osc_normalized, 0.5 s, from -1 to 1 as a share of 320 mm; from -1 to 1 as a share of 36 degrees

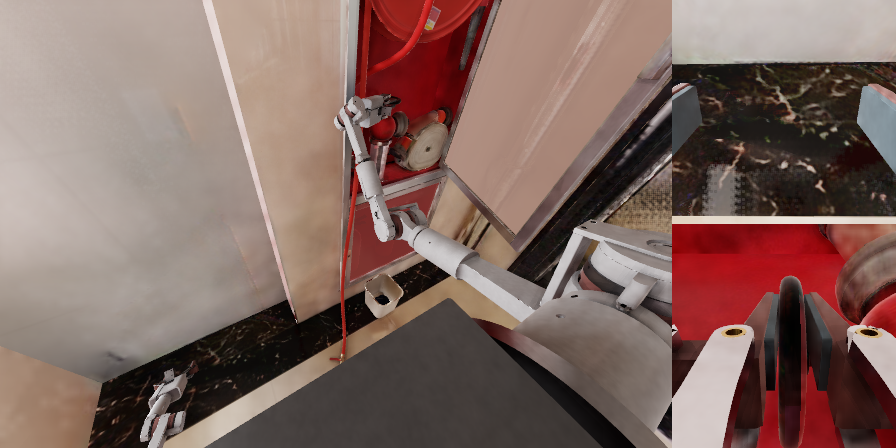R 827 -657 1254, 39 -92 0, 0 0 -100, 14. L 641 405 416, 73 2 -68, 0 -100 -2, 78. Base. Head -29 41. Camera 102 -27 1452, 66 -35 -66, -47 -88 0

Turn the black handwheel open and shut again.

[-0.005, -0.039, -0.001, 0.004, 0.005, 0.393, 1.00, 0.001, 0.000, -0.001, 0.000, 0.000, 0.000, -1.00, 0.000, 0.000, -0.003, 0.000, 0.000]
